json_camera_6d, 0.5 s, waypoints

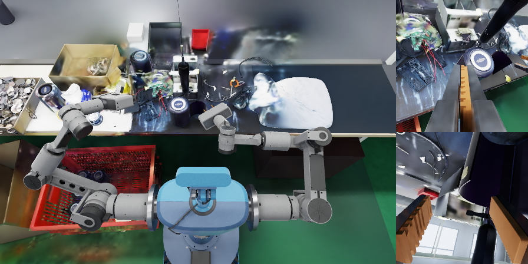R 53 -113 1165, -21 -36 91, -87 50 0, 42. L -277 -150 1000, 50 -30 81, 87 14 -48, 0. Camera 1145, -1 -47 -88
{"right": {"position": [0.053, -0.113, 1.165], "rotation": [0.453, 0.788, 0.418, -0.867, 0.499, -0.001], "gripper": 0.042}, "left": {"position": [-0.277, -0.150, 1.000], "rotation": [-0.026, -0.944, -0.330, 0.867, 0.143, -0.477], "gripper": 0.000}}

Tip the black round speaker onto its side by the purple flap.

{"right": {"position": [0.047, -0.116, 1.212], "rotation": [0.143, 0.876, 0.461, -0.969, 0.218, -0.113], "gripper": 0.040}, "left": {"position": [-0.277, -0.150, 1.000], "rotation": [-0.025, -0.943, -0.331, 0.868, 0.144, -0.476], "gripper": 0.000}}
